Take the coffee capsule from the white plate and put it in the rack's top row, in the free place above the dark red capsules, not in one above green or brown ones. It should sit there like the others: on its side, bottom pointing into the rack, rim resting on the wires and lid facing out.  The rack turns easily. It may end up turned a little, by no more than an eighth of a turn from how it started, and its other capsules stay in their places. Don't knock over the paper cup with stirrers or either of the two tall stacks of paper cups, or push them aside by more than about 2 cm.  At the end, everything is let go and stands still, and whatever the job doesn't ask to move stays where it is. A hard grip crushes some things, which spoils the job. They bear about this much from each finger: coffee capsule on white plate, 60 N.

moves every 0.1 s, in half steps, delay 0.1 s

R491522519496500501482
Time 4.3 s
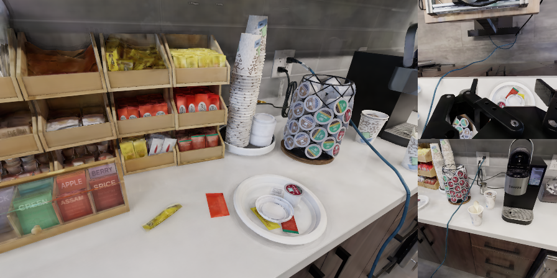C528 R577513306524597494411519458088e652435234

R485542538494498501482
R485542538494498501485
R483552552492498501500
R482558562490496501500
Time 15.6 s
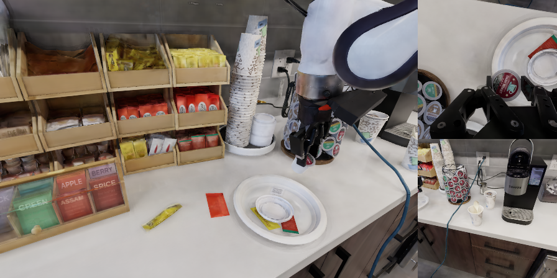C528 R565573364512599507422514439049e627445286

R607414498551492529490
R609416500548494533490
R609418500548496535490
R607424502544496534490
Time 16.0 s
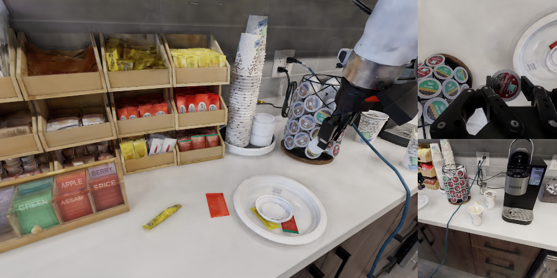C528 R577563369497595531422517440049e637437272

R600428503540498534490
R579442496531498526490
R572446501531498526490
R569448509531498528490
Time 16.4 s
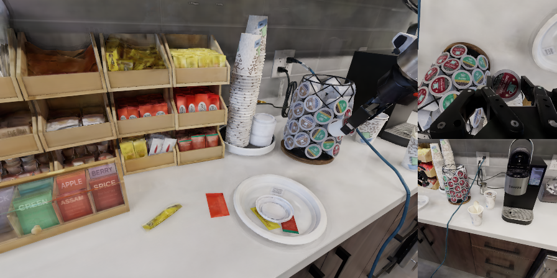C528 R591555374483586547418515444049e644434264

R563454510527498526490
R564456517527496528490
R556456521526494530490
R545460522524496531490
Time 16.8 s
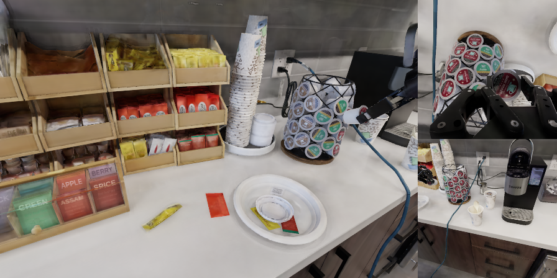C528 R602549379474577559417513446049e649434265

R544470532522496533490
R533478537520494531490
R525484542518492529490
R517490539515492524490
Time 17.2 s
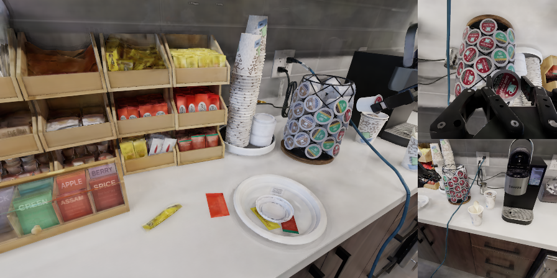C528 R611544385464565567416508447049e650436272

R512494534512492520490
R507494525510490517490
R506490519508490517490
R504488515508492515490
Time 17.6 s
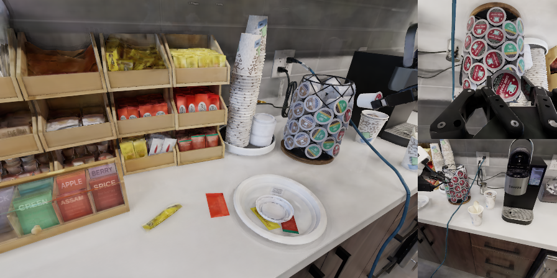C528 R615544391458558570416505445049e645440282

R505486511506494515490
R503486506506494513490
R501484504506492513490
R503484504506492515490
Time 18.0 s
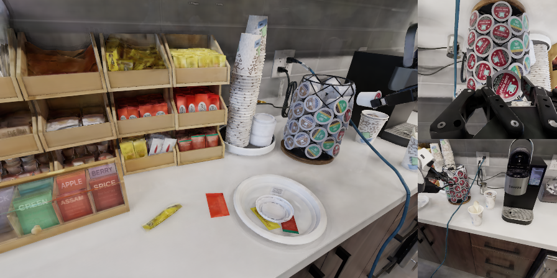C528 R617544394455554571417504444049e643443288

R500484500504494513490
R497486496503494510490e515504510
R491486491503494510490e518500502
R490482487503496510490
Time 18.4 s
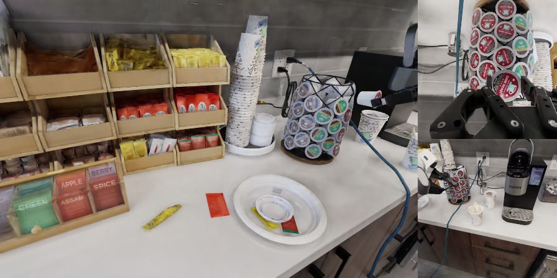C528 R618545396453553571418504443049e642445291

R492480485503496508490
R492480485503496508490
R494482485501496506490
R496486487
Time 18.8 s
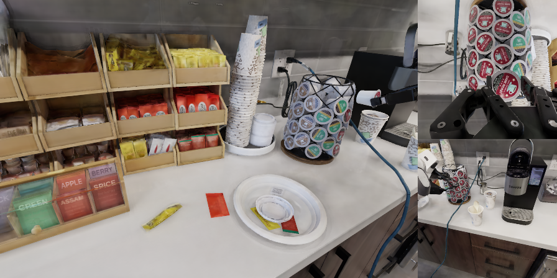C528 R617544396451551571418502442049e644445292

R499490492
R499490494
R499494494
R499496496
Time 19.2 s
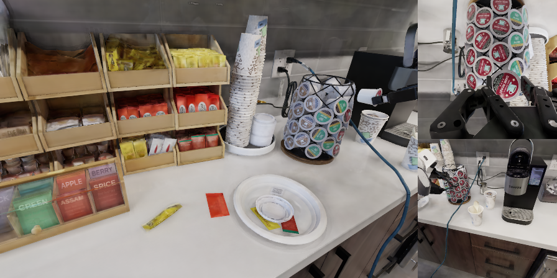C528 R617543395450550570419501441049e644445292

R501500496
R500502498
R502504498
R502504500
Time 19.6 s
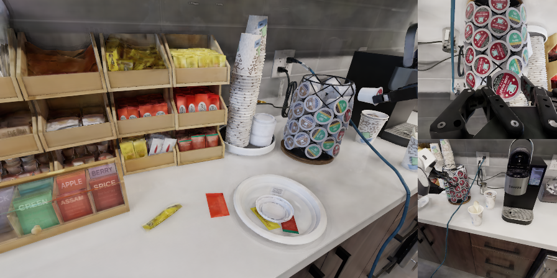C528 R617542395449550571419500441049e645444291

R502504502
R502504502
R502502502
hold
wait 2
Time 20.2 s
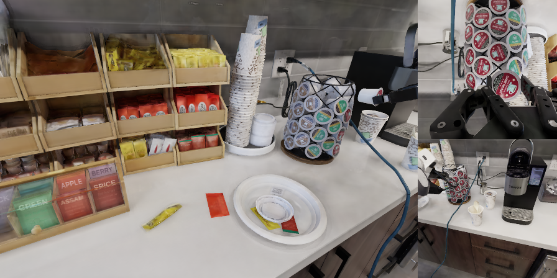C528 R617542394450550570419500442049e645444291

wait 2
R492504513
R485508524
R477510535
R474512545
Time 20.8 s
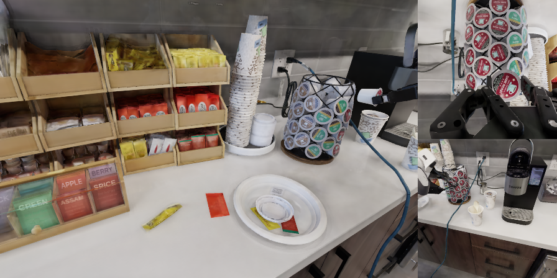C528 R616542395450551570419501442049e645444291

R471514551
R469518554e489528541
R474520545e493524537
R478518544
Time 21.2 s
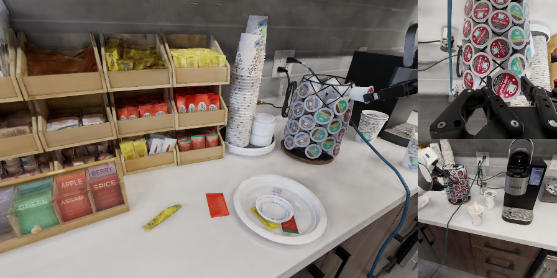C528 R612542399450551570419501441049e644445292

R485516540
R486516543
R485512540
R485514536
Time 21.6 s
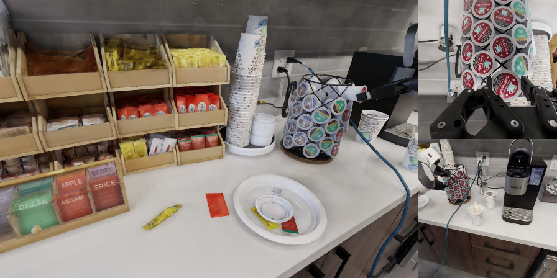C528 R610543402450551570419501441049e644446294

R487514535
R487512535
R485512536e502520529
R485510534e505518527
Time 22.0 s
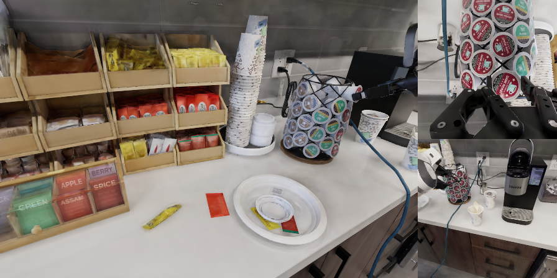C528 R609544405450552570419501441049e643447295

R490508529
R495506526
R497506522
R495506522
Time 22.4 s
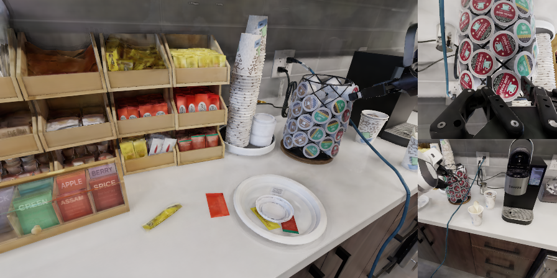C528 R607544406450552570419500442049e644447296

R495506520
R495506520
R496506518
R496504512
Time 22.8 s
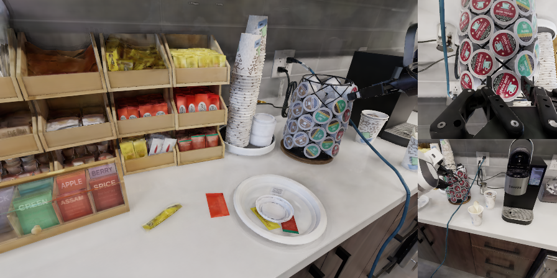C528 R607544408451552570418500442049e644448297

R497502506
hold
hold
hold
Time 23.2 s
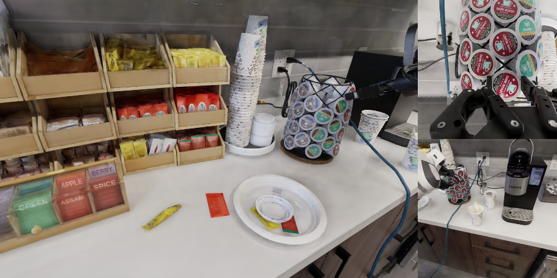C528 R607545409450550571418501442049e643449298

hold
hold
hold
R501500496500500500516
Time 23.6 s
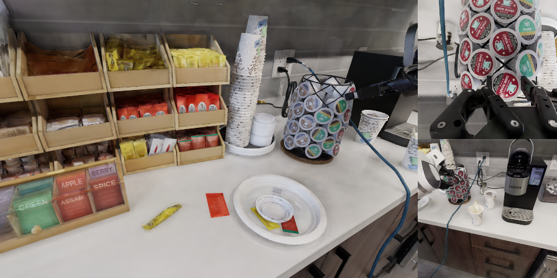C528 R607545409450550571419501442049e643449299

R501500496500500500516
R501500496500500500516
R501502496500500500510
R503504496
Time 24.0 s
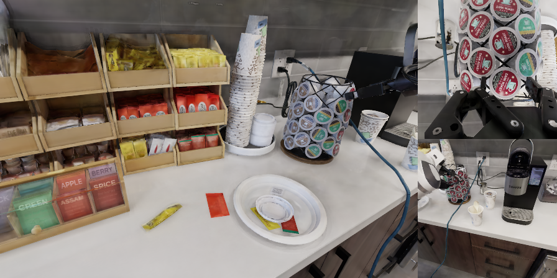C528 R607544409449550571419501442065e643449299

R503504496
R503504496
R503504496
R502504498
R502502498
hold
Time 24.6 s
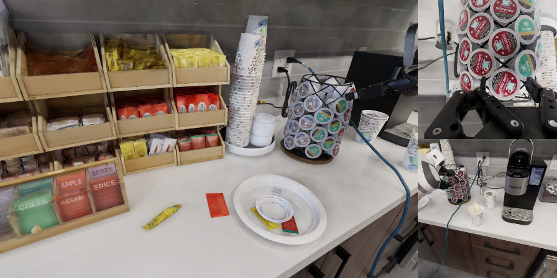C528 R607545409450550571419501442065e643449299

R515496480
R527494465
R536490454
R532488460
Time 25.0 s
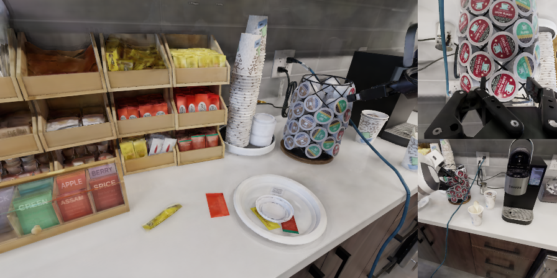C528 R608546407449550570419500441065e644449298

R527482461500500498522
R523480463500500498522
R521482464500500498519
R521484466498500498509
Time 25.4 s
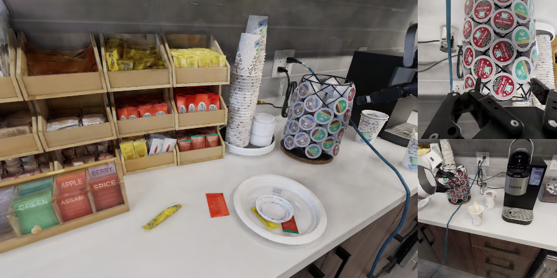C528 R612545403450549571419501442083e645448296

R518484468e526478469
R516484470e528480471
R516484472
R514486472
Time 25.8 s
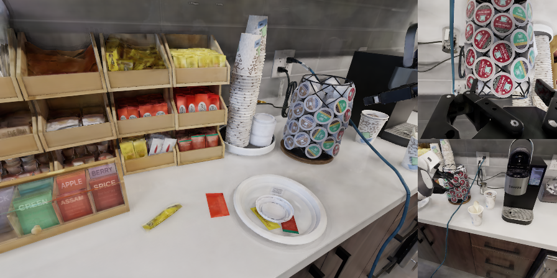C528 R615545400450549571418500443088e647446294

R509488475
R503488480
R500488484
R498490488
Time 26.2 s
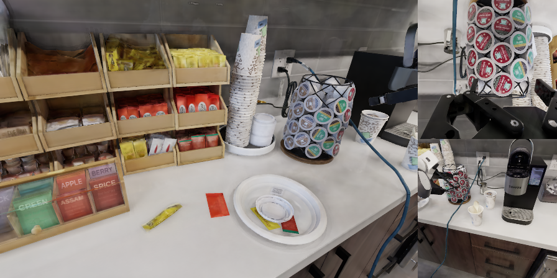C528 R616544398450549571418500443088e649445293

R499490490
R499490490
R501490492
R503494494
